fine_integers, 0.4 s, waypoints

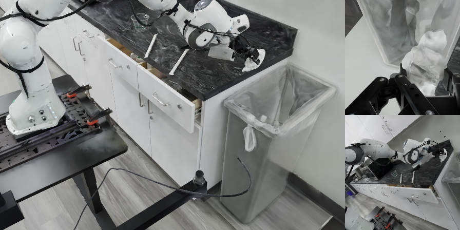R 798 -314 91, 61 -28 -74, 3 94 -33, 50. Camera -127 -1060 762, 43 63 -65, 82 -57 0
79803,-31425,9057,-1030,24491,-4340,4968

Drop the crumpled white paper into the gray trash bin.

83306,-38957,3394,-1654,23370,-5359,1039
